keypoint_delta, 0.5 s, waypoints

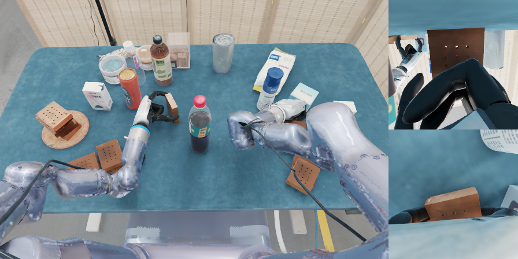R 296 697 455, 11 99 -7, 55 0 84, 68, tips -14 87 125, -24 144 140, -27 79 86, -39 82 70, -56 79 65. L -85 647 506, 91 12 40, -40 -4 92, 86, tips 13 80 130, 27 153 139, 30 80 88, 41 82 68, 57 79 64. Camera 712, -1 84 54, 100 2 0

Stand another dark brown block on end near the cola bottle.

R496461497522499537474500462t500500500i500499500 L494483496496505507502505498t500500500i500500500
